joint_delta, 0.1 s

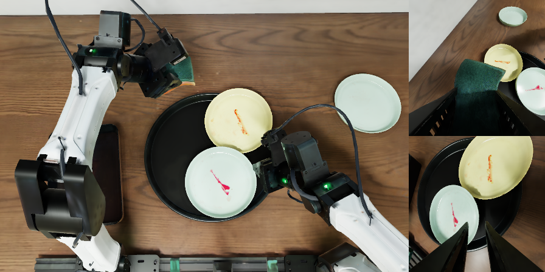R joints 25 66 32 -22 -11 11, 239 -97 89, 40 41 -82, 39 -89 -25, 29. L joints -5 106 91 -47 35 51, 435 116 197, 33 -60 -73, -89 -45 -4, 53. Camera 29 38 894, 34 1 -94, 0 -100 -1

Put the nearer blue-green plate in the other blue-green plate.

R506535497536501506501 L500500500500500500461
